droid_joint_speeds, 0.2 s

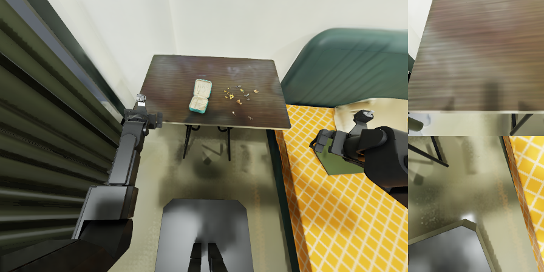R joints 6 59 19 -128 -47 -63 74, 397 -381 235, 32 -13 -94, -38 -93 0, 99. L joints 6 -9 0 86 -1 0 -36, 605 280 132, 83 11 -55, 2 -99 -17, 99. Torso joints 14. Base. Camera 215 27 643, 48 -1 -88, 1 -100 2

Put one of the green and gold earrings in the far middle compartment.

[0.00, 0.00, 0.00, 0.00, 0.00, 0.00, 0.00, 0.01, 0.00, 0.00, 0.00, 0.00, 0.00, 0.00, 0.00, 0.01, 0.000, 0.053, 0.008, 0.04]
